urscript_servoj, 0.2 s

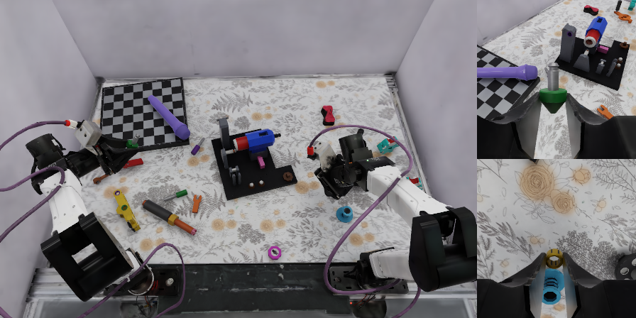R joints 11 75 41 -32 -15 -32, 251 -228 62, 34 33 -88, 72 -69 2, 19. L joints 36 73 51 -30 84 50, 299 322 236, 65 -76 -9, -76 -65 1, 29. Camera -181 24 963, 51 2 -86, 0 -100 -2
servoj([0.1956, 1.3083, 0.7138, -0.5508, -0.2677, -0.5500]) # right
rq_move(202) # right
servoj([0.6369, 1.2743, 0.8944, -0.5186, 1.4576, 0.8781]) # left
rq_move(174) # left

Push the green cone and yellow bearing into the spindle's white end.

servoj([0.1919, 1.2795, 0.7720, -0.6441, -0.2705, -0.5531]) # right
rq_move(244) # right
rq_move(213) # left
